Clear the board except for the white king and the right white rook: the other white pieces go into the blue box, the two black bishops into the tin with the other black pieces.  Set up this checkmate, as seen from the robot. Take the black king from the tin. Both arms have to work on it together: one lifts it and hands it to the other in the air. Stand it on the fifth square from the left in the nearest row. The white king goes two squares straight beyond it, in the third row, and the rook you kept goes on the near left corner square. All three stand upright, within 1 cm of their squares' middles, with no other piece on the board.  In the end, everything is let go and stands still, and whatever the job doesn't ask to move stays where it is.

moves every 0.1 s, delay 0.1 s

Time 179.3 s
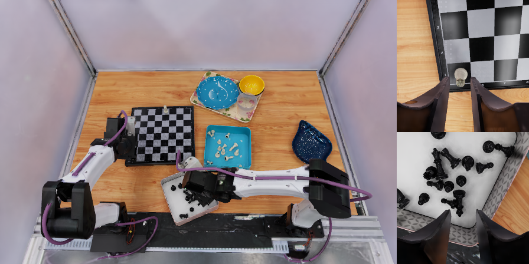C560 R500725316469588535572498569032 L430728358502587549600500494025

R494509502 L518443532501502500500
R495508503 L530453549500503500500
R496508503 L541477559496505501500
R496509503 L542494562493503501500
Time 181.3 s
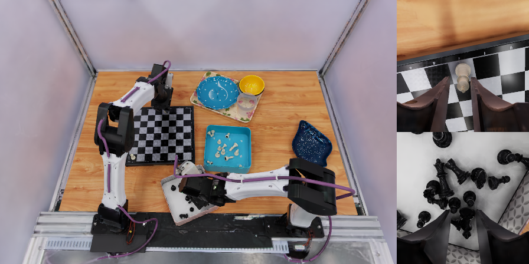C560 R496735317467588535573500569032 L459731414508590542598500481025

R500500503 L503490509504497500500
L503490508503497500500
L502491507503498500500
L502494504
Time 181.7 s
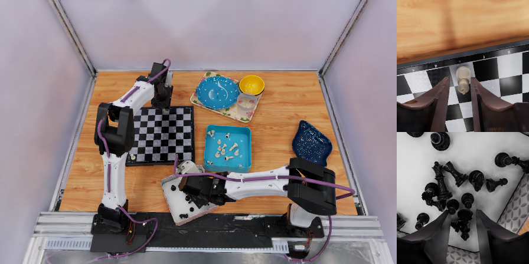C560 R496735318467587536572499569032 L459729416508589545599500483025

L502499500
L502501498
L501501498
hold
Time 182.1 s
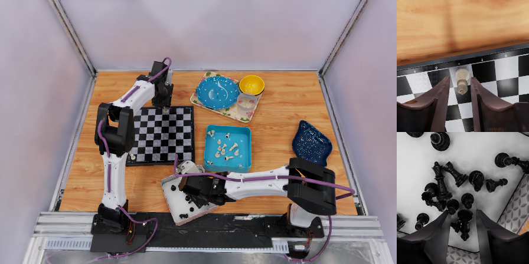C560 R496735318467587536572499569032 L460728417507588546599500484025

hold
hold
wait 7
R500500500500500500468 L499501499499500500474
R500500500500500500468 L499501499499500500474
